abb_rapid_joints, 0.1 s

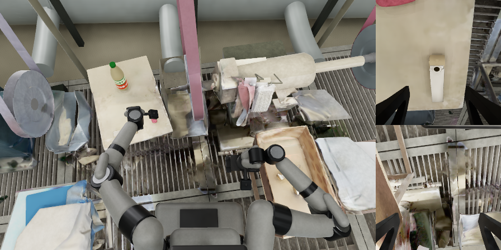R joints -4 72 -7 -142 -24 -50 -92, 305 -174 154, 1 2 -100, 0 100 2, 89. L joints -51 36 -52 -68 -27 31 -75, 541 309 97, -2 17 -99, -98 -19 -2, 62. Camera 59 33 1263, 38 1 -93, -1 -100 -2
T_ROB_R: MoveAbsJ [-4.4,72.5,-7.0,-142.5,-23.8,-50.5,-92.1], vmax, fine, tool0;
T_ROB_R: g_MoveTo 89.0;
T_ROB_L: MoveAbsJ [-51.2,35.6,-52.4,-68.4,-26.5,31.5,-75.5], vmax, fine, tool0;
T_ROB_L: g_MoveTo 62.4;

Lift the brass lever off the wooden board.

T_ROB_L: MoveAbsJ [-50.9,33.0,-50.9,-64.1,-28.3,29.3,-76.0], vmax, fine, tool0;
T_ROB_L: g_MoveTo 62.5;
